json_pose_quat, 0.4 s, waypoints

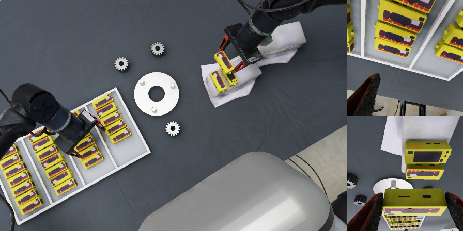R 377 -267 152, -1 39 -92, -100 8 4, 60. L 397 152 101, -35 -7 -93, 28 -96 -3, 86. Camera 217 8 919, 15 -10 -98, -55 -84 0
{"right": {"position": [0.377, -0.267, 0.152], "rotation": [0.133, -0.662, 0.722, 0.151], "gripper": 0.060}, "left": {"position": [0.397, 0.152, 0.101], "rotation": [0.009, 0.973, 0.140, -0.181], "gripper": 0.086}}

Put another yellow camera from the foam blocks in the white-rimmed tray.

{"right": {"position": [0.426, -0.177, 0.217], "rotation": [0.116, -0.666, 0.720, 0.156], "gripper": 0.047}, "left": {"position": [0.441, 0.093, 0.196], "rotation": [0.042, 0.917, 0.348, -0.191], "gripper": 0.087}}
